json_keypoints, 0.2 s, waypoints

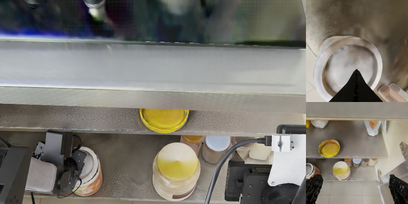R 272 -235 552, 84 0 -55, 0 -100 0, 94. L 421 155 142, 50 -3 -87, 80 -38 47, 0. Camera 35 -69 1099, 52 2 -85, 3 -100 0
{"right": {"points": [171.5, -235.6, 617.7, 272.0, -178.4, 552.3, 272.1, -292.4, 552.0]}, "left": {"points": [361.2, 158.7, 245.9, 428.7, 151.6, 146.4, 412.7, 159.1, 137.0]}}

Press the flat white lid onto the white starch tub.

{"right": {"points": [171.5, -235.6, 617.8, 272.0, -178.4, 552.4, 272.1, -292.4, 552.2]}, "left": {"points": [360.9, 159.1, 229.5, 426.4, 150.6, 128.8, 410.4, 158.4, 119.7]}}
